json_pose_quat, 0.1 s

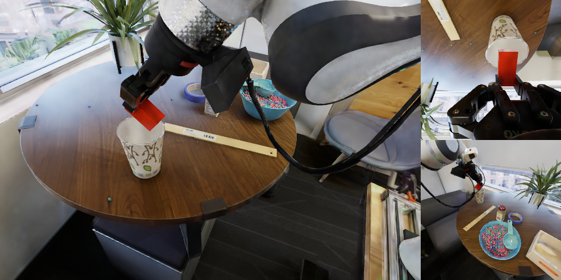R 687 277 172, 57 9 -82, -17 99 -1, 29. Camera 422 506 390, 33 -67 -66, -85 -52 10
{"arm": {"position": [0.687, 0.277, 0.172], "rotation": [0.300, -0.082, 0.950, 0.020], "gripper": 0.029}}

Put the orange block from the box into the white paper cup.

{"arm": {"position": [0.692, 0.282, 0.133], "rotation": [0.320, -0.085, 0.943, 0.030], "gripper": 0.000}}
